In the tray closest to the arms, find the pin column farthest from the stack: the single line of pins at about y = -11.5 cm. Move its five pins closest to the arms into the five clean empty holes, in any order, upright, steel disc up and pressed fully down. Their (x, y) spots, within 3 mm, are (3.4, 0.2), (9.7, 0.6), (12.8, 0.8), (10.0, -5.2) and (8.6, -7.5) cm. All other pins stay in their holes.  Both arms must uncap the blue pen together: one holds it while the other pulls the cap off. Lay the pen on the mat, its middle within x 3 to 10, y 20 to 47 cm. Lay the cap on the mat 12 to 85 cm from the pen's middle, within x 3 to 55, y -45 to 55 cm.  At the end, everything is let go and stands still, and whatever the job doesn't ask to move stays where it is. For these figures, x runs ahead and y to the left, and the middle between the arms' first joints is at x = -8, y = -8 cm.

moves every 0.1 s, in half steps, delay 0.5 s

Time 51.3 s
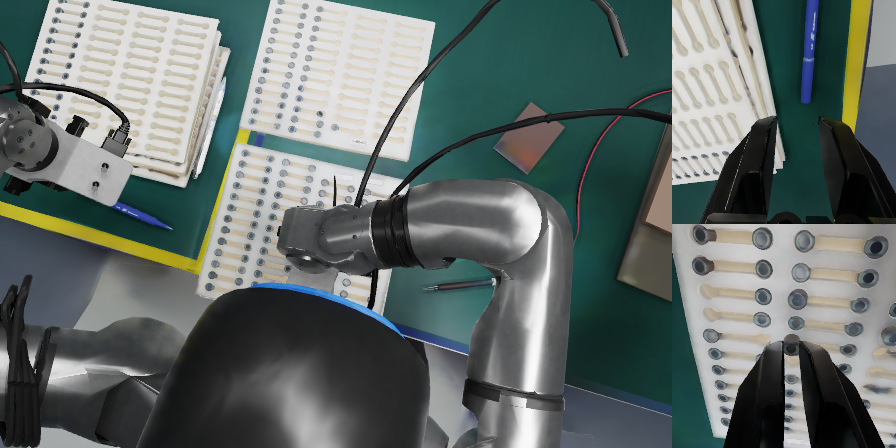C581 R497667266516598493403517518008e529597264 L424648288491600504462500408024e423582247

R499504504
hold
hold
hold
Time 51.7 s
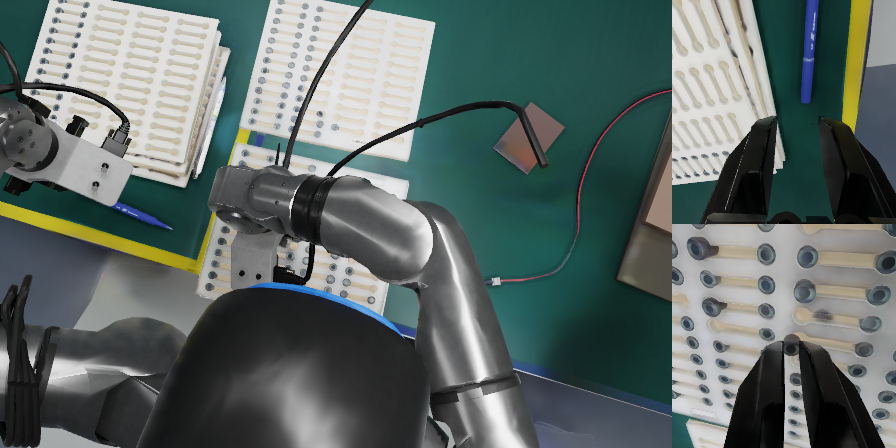C581 R487670273525596490406526520008e514604262 L424648288491600504462500408024e423582247

R498504501
R498508501
R498508499
R498506501
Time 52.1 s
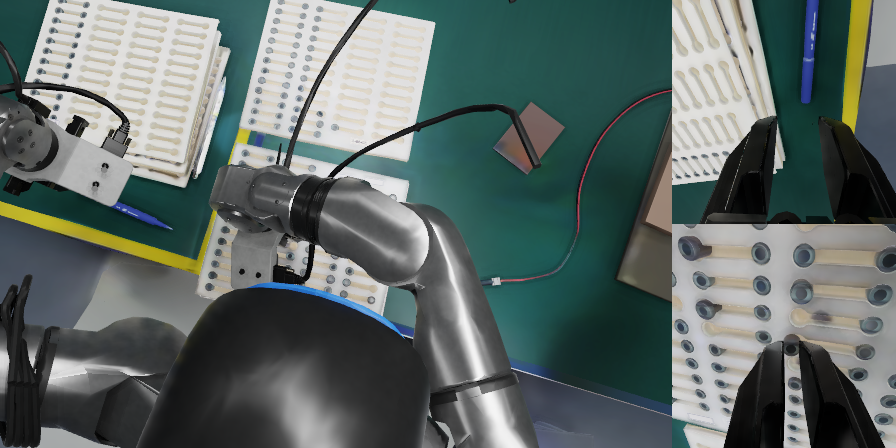C581 R487671274524596489406526521008e513605262 L424648288491600504462500408024e423582247

R496504501
R496504499
R496502499
R496502499e487492497
R493504498e484492496
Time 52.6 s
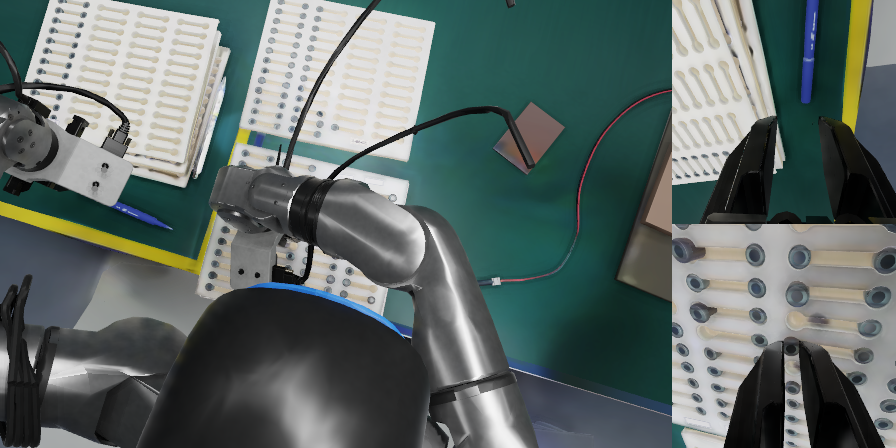C581 R486672274524596489406526521008e513606262 L424648288491600504462500408024e423582247

R493504498
R495504497
R493504498
R495506497
